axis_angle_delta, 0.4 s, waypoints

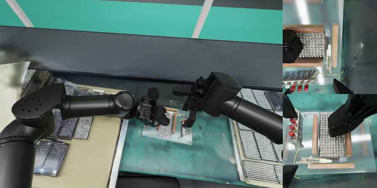R 414 -225 46, -24 15 -96, 95 -18 -26, 98. L 397 -129 26, 0 -42 -91, -18 -89 41, 0. Camera 163 -4 740, 50 1 -87, 1 -100 0

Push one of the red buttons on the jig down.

right position: 0.1 -0.2 -0.9; rotation: -0.45 -0.29 0.84 0.1; gripper: 9.7
left position: 0.0 0.0 -0.2
